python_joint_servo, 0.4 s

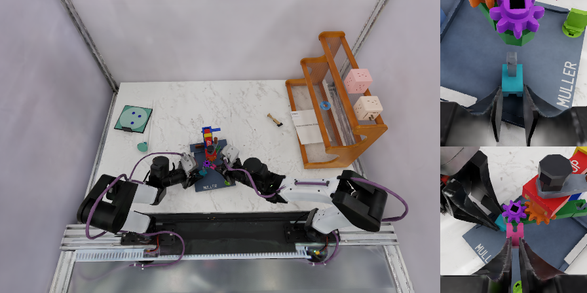R joints 58 82 32 33 4 -1, 217 41 127, 54 79 -28, 83 -56 1, 7. L joints -18 82 9 45 42 21, 233 118 33, 42 -84 -35, -90 -45 0, 20. Camera -167 28 953, 50 0 -87, -1 -100 -1
right.servo_j([1.019, 1.427, 0.555, 0.579, 0.064, -0.010])
right.gripper.move(0.007)
left.servo_j([-0.313, 1.423, 0.153, 0.779, 0.734, 0.359])
left.gripper.move(0.020)

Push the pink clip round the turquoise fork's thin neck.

right.gripper.move(0.000)
left.servo_j([-0.380, 1.470, 0.179, 0.843, 0.664, 0.304])
left.gripper.move(0.000)
